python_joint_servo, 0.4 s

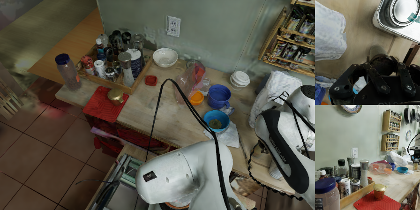R joints -133 64 89 -148 -76 113 -93, 325 -247 81, 0 0 -100, -97 -26 0, 49. Camera -193 -16 878, 53 25 -81, 43 -90 0
arm.servo_j([-2.323, 1.115, 1.560, -2.587, -1.328, 1.975, -1.632])
arm.gripper.move(0.049)

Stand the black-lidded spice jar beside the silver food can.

arm.servo_j([-2.325, 1.120, 1.560, -2.587, -1.328, 1.975, -1.632])
arm.gripper.move(0.032)
